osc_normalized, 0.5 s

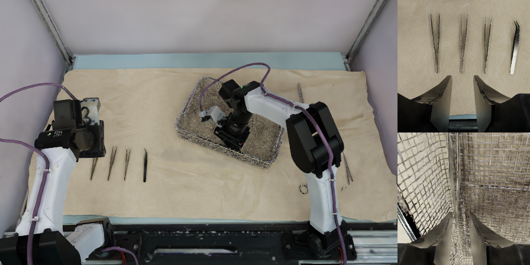R 303 -80 25, -15 27 -95, 86 -43 -26, 20. L 245 330 140, 54 -1 -84, 1 -100 2, 25. Camera -174 27 934, 52 1 -86, 0 -100 -1

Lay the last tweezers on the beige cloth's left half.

[-0.002, 0.001, -0.002, -0.005, 0.003, 0.000, 1.00, 0.000, 0.000, 0.000, 0.000, 0.000, 0.000, 0.37]
